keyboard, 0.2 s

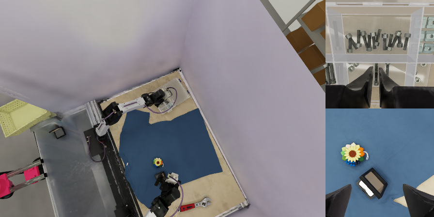R 26 1173 -190, 14 77 62, 94 9 -32, 89. L -22 1291 363, 44 85 29, 54 1 -84, 9. Camera 1313, 0 97 23, 100 0 0

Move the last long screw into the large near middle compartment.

L> r3 w1 x2
